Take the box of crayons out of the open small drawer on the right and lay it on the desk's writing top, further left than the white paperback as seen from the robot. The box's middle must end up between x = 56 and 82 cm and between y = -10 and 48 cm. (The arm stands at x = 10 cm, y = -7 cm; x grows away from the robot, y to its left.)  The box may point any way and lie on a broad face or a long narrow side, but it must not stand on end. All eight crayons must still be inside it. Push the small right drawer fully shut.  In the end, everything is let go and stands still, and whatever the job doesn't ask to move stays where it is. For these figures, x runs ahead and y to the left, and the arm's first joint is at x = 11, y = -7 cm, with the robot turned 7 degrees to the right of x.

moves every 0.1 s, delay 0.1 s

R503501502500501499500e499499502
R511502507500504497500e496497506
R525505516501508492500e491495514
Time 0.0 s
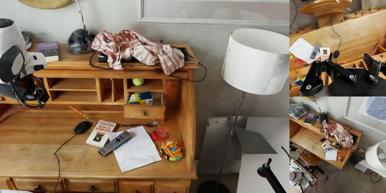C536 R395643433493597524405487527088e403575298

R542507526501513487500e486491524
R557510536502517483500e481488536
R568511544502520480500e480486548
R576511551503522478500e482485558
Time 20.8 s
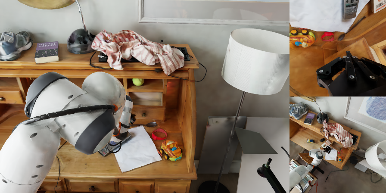C536 R487701486544568558435479573000e458591359

R500501505
R499501504
R498501503
R498501502
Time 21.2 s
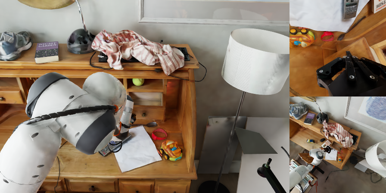C536 R487701487543569558434480572000e458591359

hold
hold
hold
R500500502
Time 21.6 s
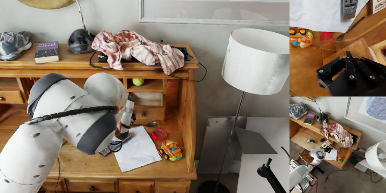C536 R487701488542569559434479572000e458592359

R500499504
R500500510
R501500515
R501500521
R501501525
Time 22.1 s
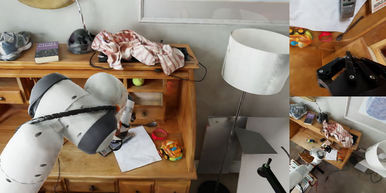C536 R487701491541570559434479572000e459593361

R501501530
R502501533
R503501536
R503502538
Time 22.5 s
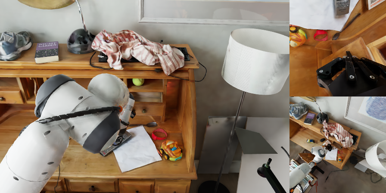C536 R486700499541570559433479571000e460597365

R504502539
R504502538
R504502534
R504502530
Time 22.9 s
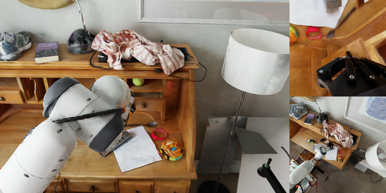C536 R486700509541569559433479571000e462602370

R505502524
R505502519
R505502514
R505502511
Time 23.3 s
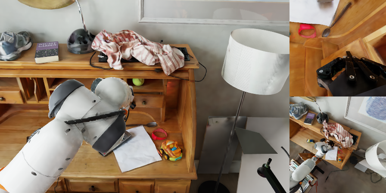C536 R486701515540569560433478571000e462606374

R505501507
R505500506
R505498506
R504498506
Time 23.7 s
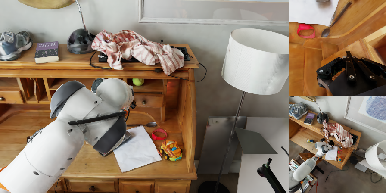C536 R486702515540570559433478571000e463607375

R504498506
R504498506
R504497506
R503497506
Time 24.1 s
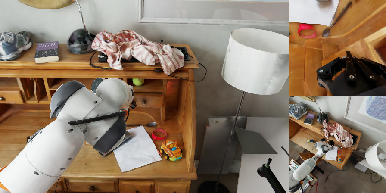C536 R486702515542570558434480572000e462607375

R502496506
R502496506
R502496506
R502496506
R502496506
R502496500
R502495495
R502491479501501500514
R501488463501501500509
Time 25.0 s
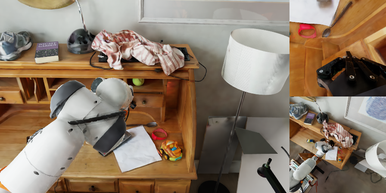C536 R487702515542570558434480572003e462606374

R498480447501501500540
R493473434501501500531
R490469427500501499540
R489469423500501498540
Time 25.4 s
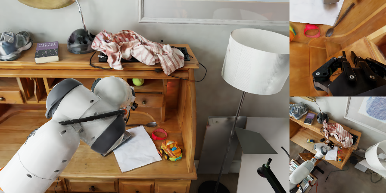C536 R487696506540570559434477572031e461600368

R489476432499501498540
R490484442499501497540
R491493456498501498538
R491498467499501498529
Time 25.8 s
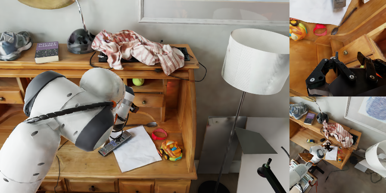C536 R486689494541569559433478571069e456590360

R492501475499501499520
R493502479499501500510
R495502480
R495501481
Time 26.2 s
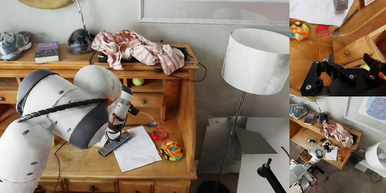C536 R486689492542569559434479572088e453587358

R496501482
R496500487
R497500492
R498500497
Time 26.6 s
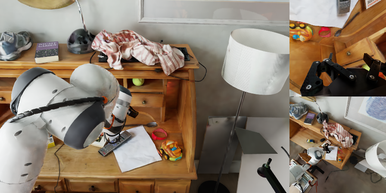C536 R485690488542570558434480572088e452585357

hold
R500500503
R501500503
R501500503
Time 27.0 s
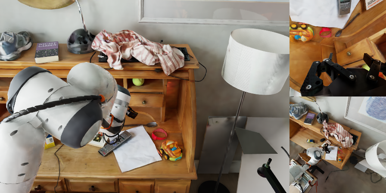C536 R485689487543569558434480573088e451585356

R501500503
R501500503
R501500503
R501500503
R501500503
R500501503
R500501503
R500502502
R499502502
R499502502
R499502502
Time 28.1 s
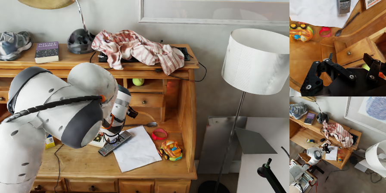C536 R485689487542569558434479573088e451585356

hold
hold
hold
hold
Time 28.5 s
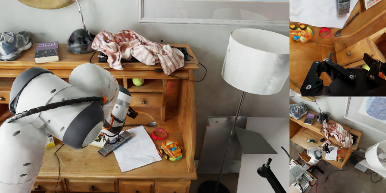C536 R484690488542570558434479572088e452585356

hold
hold
hold
hold
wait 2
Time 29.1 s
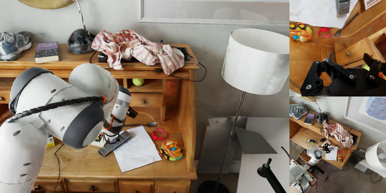C536 R484690488542570558434479572088e452585356

hold
hold
hold
hold
